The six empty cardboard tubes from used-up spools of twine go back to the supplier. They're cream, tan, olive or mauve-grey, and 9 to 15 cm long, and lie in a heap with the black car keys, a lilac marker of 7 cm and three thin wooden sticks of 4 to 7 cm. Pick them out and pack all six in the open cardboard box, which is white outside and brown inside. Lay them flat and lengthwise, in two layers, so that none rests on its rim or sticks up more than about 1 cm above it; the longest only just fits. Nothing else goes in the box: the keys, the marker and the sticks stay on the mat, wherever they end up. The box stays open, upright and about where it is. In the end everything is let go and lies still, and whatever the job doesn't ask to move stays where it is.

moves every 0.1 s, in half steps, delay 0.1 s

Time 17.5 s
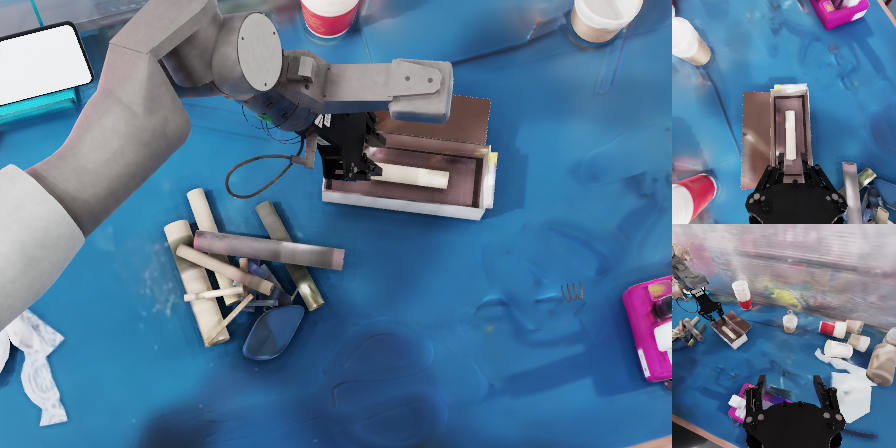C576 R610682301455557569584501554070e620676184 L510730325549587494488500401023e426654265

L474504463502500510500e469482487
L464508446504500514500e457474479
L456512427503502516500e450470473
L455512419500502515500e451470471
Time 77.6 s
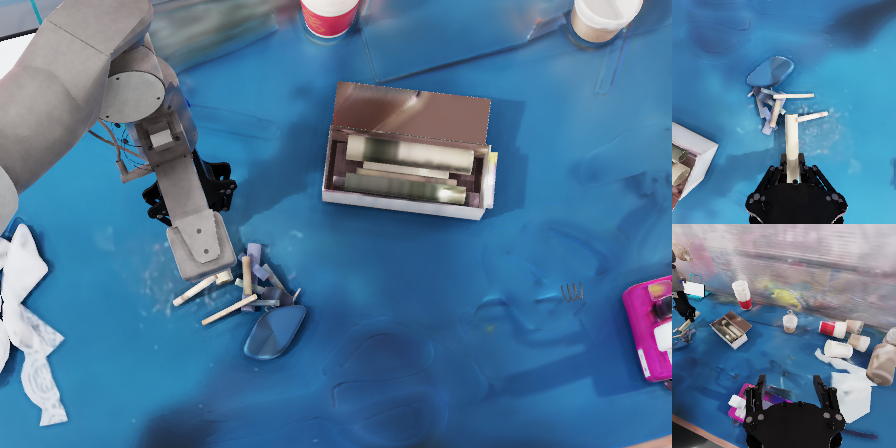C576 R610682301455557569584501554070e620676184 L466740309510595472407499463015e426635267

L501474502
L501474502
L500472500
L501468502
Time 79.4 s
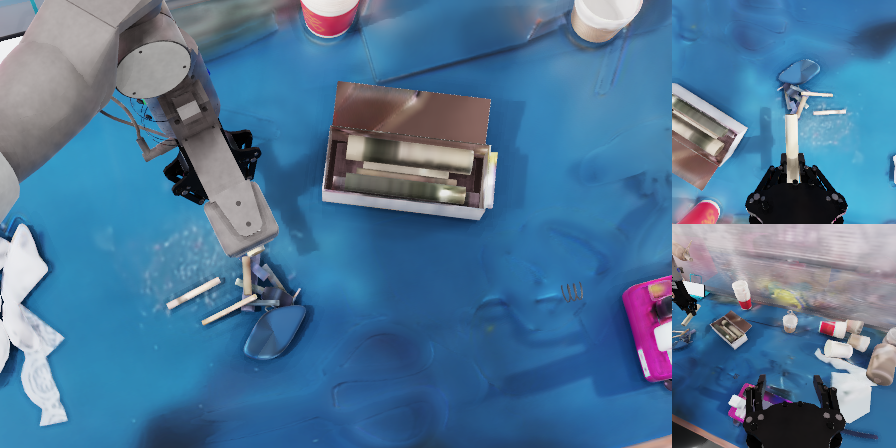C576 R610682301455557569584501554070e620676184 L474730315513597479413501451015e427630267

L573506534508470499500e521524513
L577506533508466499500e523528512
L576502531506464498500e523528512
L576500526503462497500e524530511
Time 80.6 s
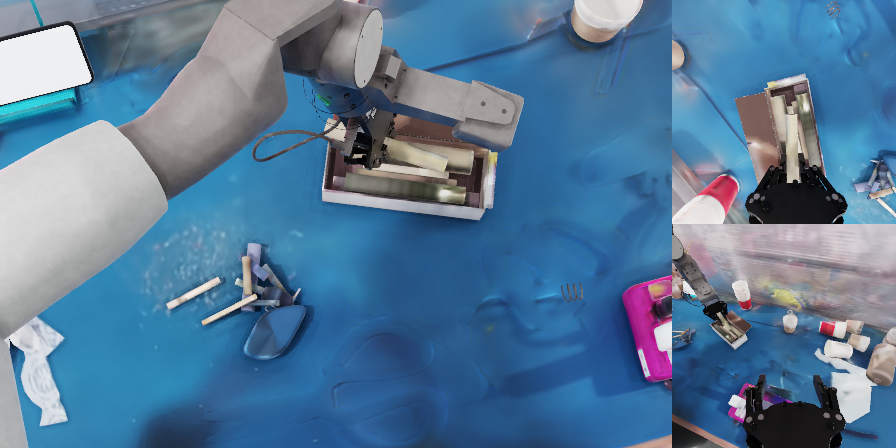C576 R610682301455557569584501554070e620676184 L514730327523597497475503403016e441646273

L526496494495478498500e512516502
L520498496496484500500e509512501
L513498495497492499500e506508500
L504500498e502504499
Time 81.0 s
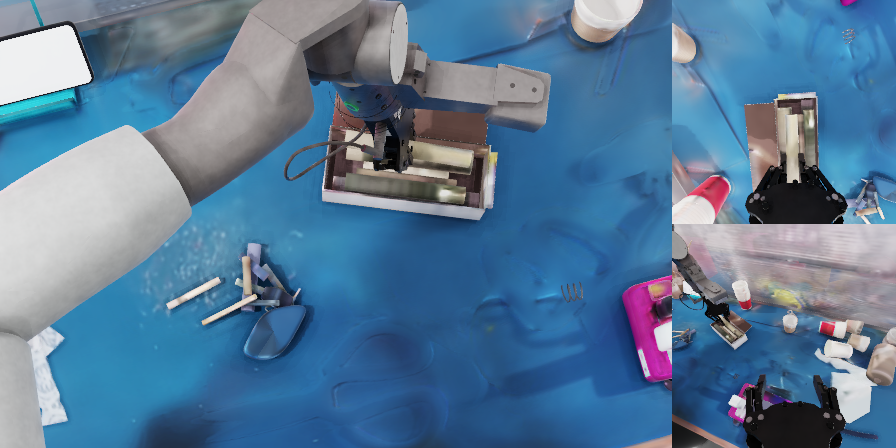C576 R610682301455557569584501554070e620676184 L518729327524597497486500401016e443648273

hold
hold
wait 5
L500506500
L503510501
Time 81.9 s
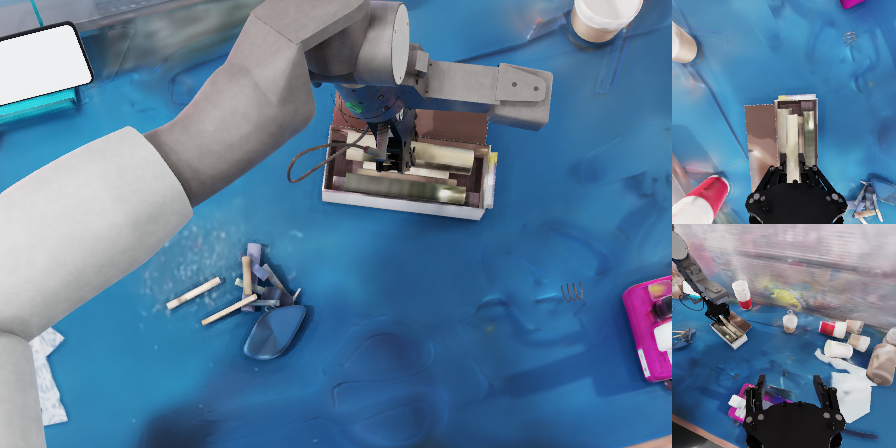C576 R610682301455557569584501554070e620676184 L518729327524597497487500401016e443649273

L503514501499500498500
L502512499
L502512499
L502510499e503492503
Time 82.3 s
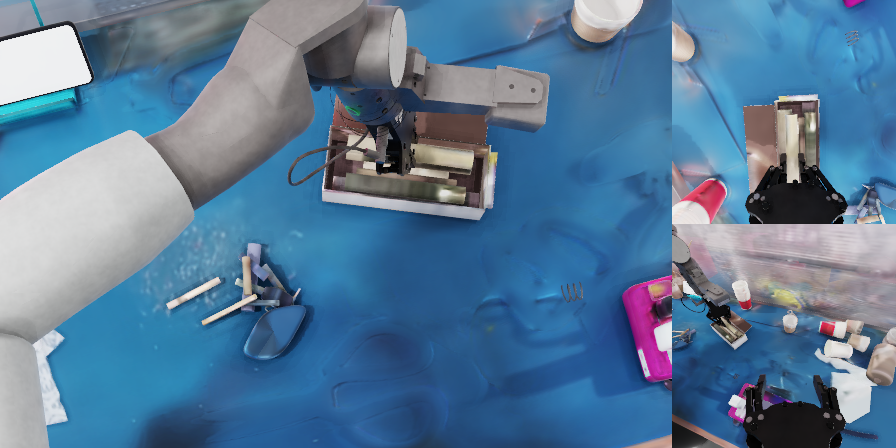C576 R610682301455557569584501554070e620676184 L518731327525597497488500401016e443650273

L500510500e503490503
L498508501
L501506502
L502506499
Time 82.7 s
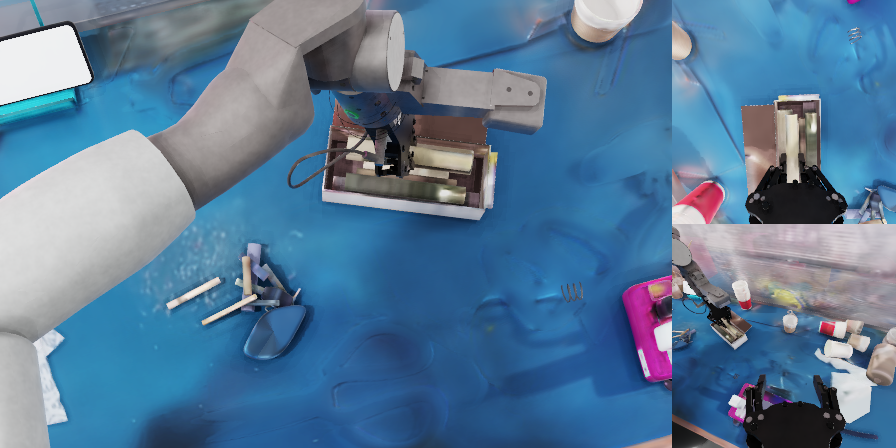C576 R610682301455557569584501554070e620676184 L518733327525597497488500401016e444649273

L500508500
L500508500
L500508500
L502508499
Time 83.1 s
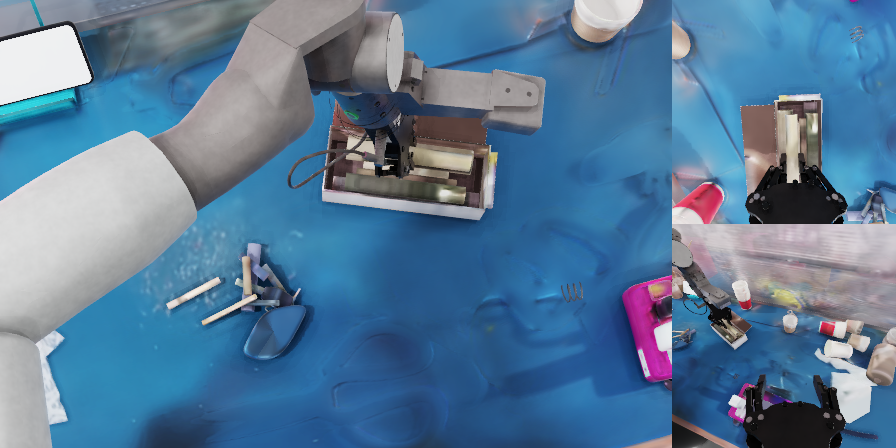C576 R610682301455557569584501554070e620676184 L518734327525597497488500401016e444650273

L502510499
L502510499
L502508499
L500506500e503490501
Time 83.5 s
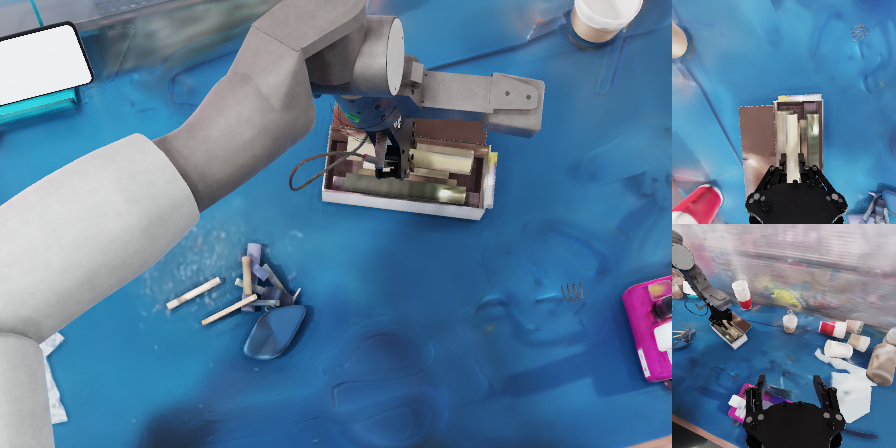C576 R610682301455557569584501554070e620676184 L518736327525597497488500401016e444650273

Le501490502
hold
hold
hold
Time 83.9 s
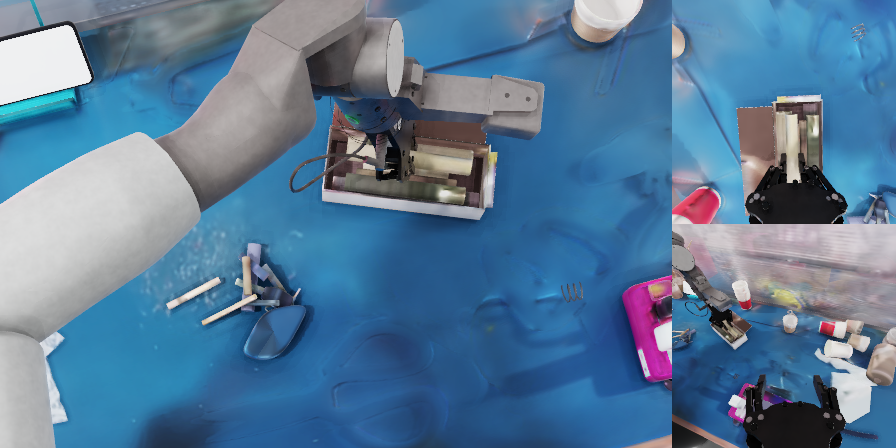C576 R610682301455557569584501554070e620676184 L518736327525597497488500401016e445650273

hold
L500500500500500500514
L500500500500500500507
hold
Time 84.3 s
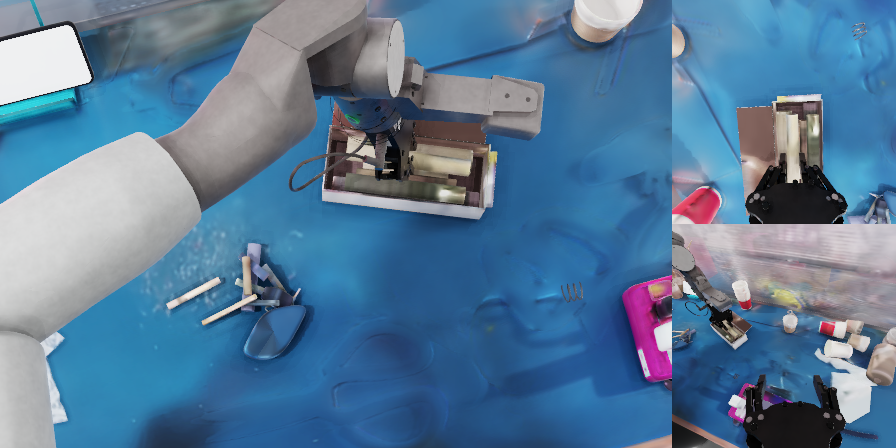C576 R610682301455557569584501554070e620676184 L518736327525597497487500401024e445649273

hold
hold
hold
hold
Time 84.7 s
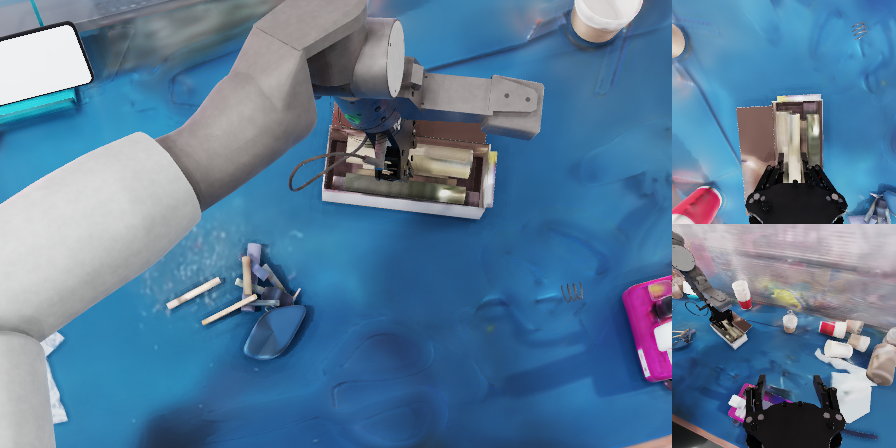C576 R610682301455557569584501554070e620676184 L518736327525597497487500401023e445649273

L500488500
L500476500
L499468498
L500468500
L500468500
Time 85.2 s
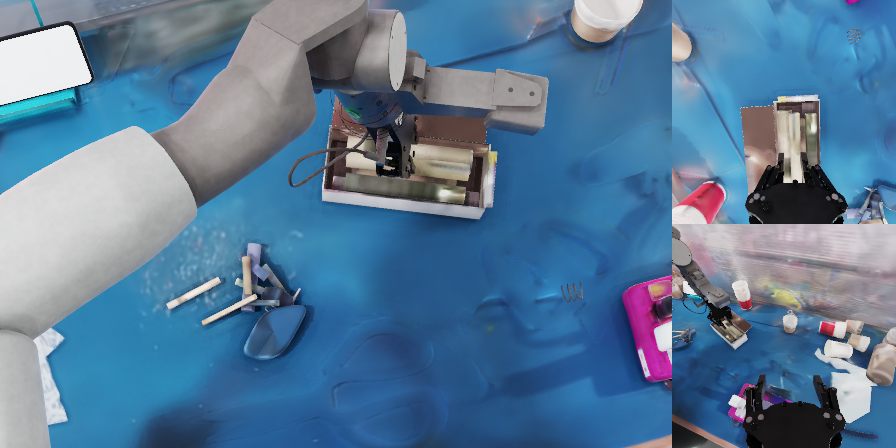C576 R610682301455557569584501554070e620676184 L518732327525597497487500401023e444647273

L500478500
L500478500
L499474498
L500468500
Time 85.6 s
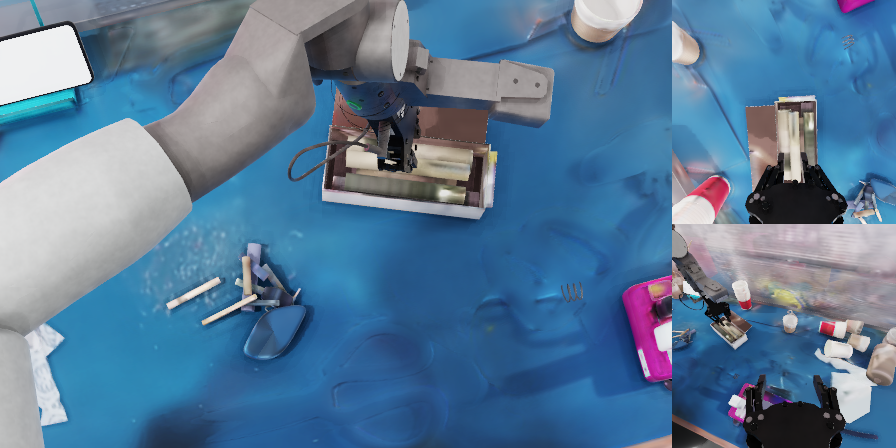C576 R610682301455557569584501554070e620676184 L518727327525597497487500401023e444644274

L498468501
L498468501e496468500
L500478500e498472501
L494490502
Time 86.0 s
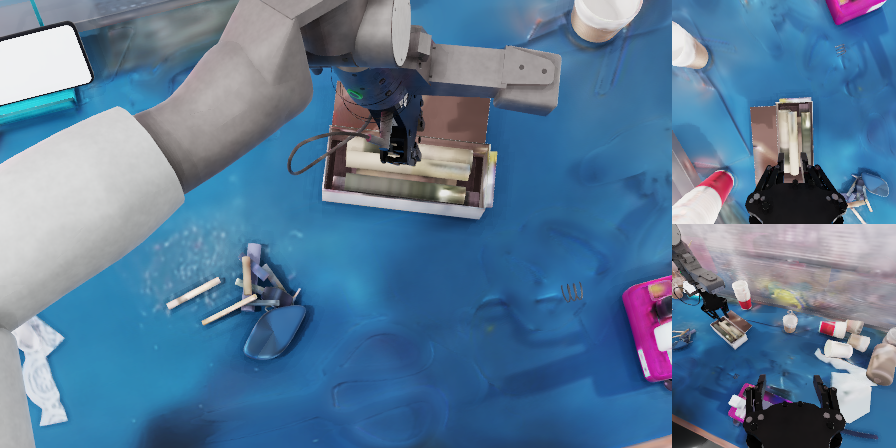C576 R610682301455557569584501554070e620676184 L518721327525597497488500401023e443640274

hold
hold
hold
hold
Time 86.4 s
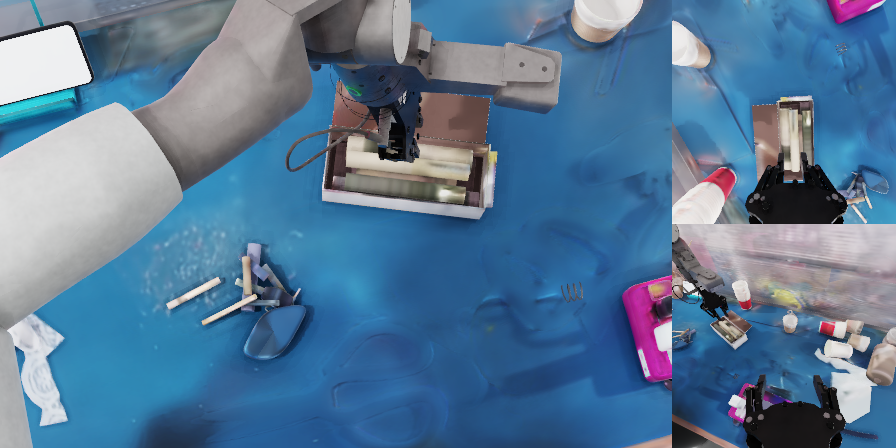C576 R610682301455557569584501554070e620676184 L518721327525597497487500401023e443639274

hold
hold
hold
hold
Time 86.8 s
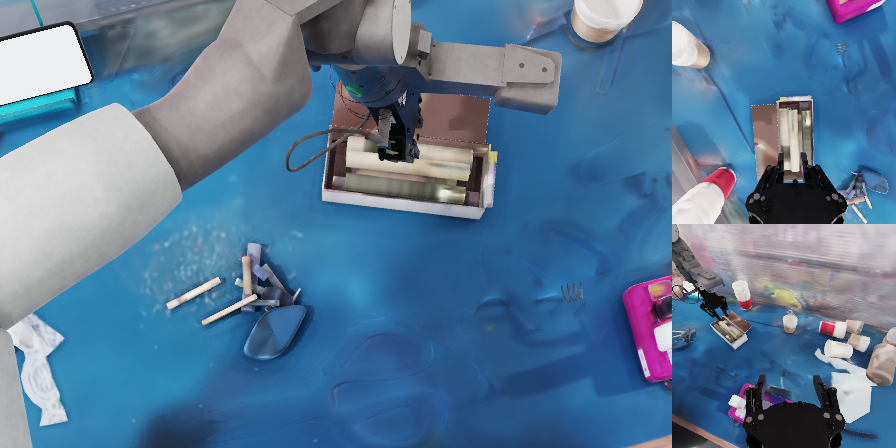C576 R610682301455557569584501554070e620676184 L518721327525597497487500401023e443639274

hold
hold
hold
hold
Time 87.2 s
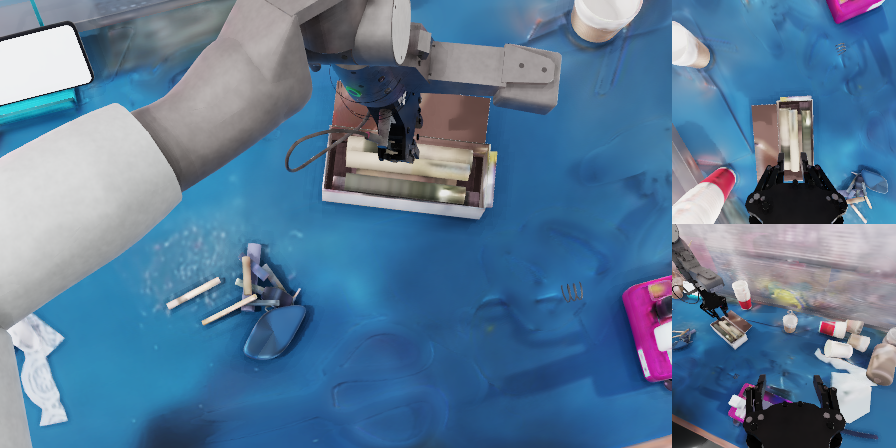C576 R610682301455557569584501554070e620676184 L518721327525597497487500401023e443639274

hold
hold
hold
hold
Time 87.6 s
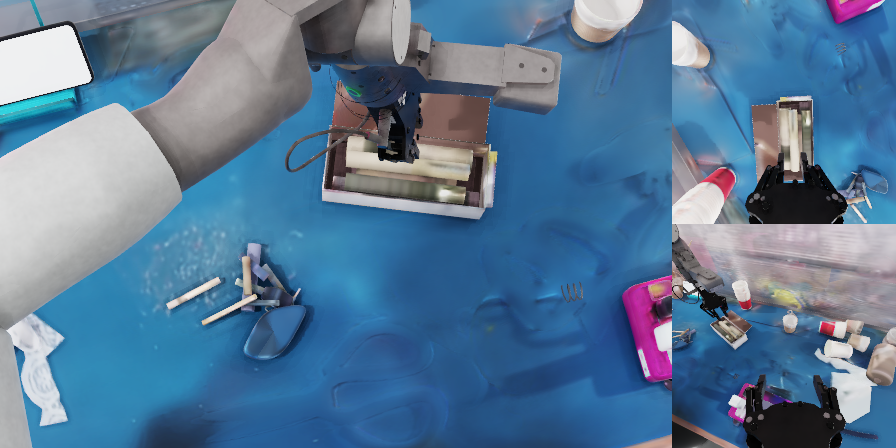C576 R610682301455557569584501554070e620676184 L518721327525597497487500401023e443639274

done
